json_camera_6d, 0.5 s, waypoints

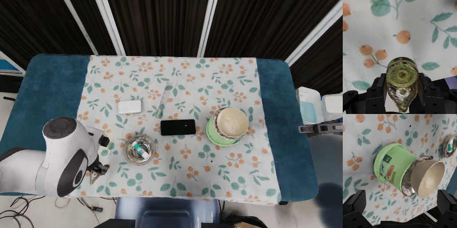R 433 48 602, -70 13 70, -71 -1 -71, 85. L -286 212 696, -9 56 83, 95 29 -9, 35. Camera 828, 1 -36 -93
{"right": {"position": [0.433, 0.048, 0.602], "rotation": [0.090, 0.991, -0.097, -0.706, -0.005, -0.708], "gripper": 0.085}, "left": {"position": [-0.286, 0.212, 0.696], "rotation": [0.287, -0.780, 0.556, 0.953, 0.288, -0.087], "gripper": 0.035}}

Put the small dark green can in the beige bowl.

{"right": {"position": [0.433, 0.048, 0.602], "rotation": [0.090, 0.991, -0.097, -0.705, -0.005, -0.709], "gripper": 0.085}, "left": {"position": [-0.133, 0.114, 0.563], "rotation": [0.128, -0.822, 0.555, 0.991, 0.124, -0.045], "gripper": 0.000}}
